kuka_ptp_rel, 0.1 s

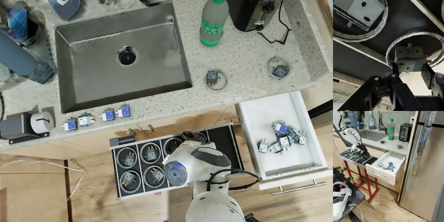R joints 37 37 -27 -126 -62 170 119, 571 92 -98, 37 -30 -88, 66 75 2, 40. Camera 444 181 850, 26 5 -97, -4 -100 -6

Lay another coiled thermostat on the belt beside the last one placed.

PTP_REL {A1 0.02, A2 -0.03, A3 -0.02, A4 -0.01, A5 -0.03, A6 -0.02, A7 0.05}
GRIP(0.2)
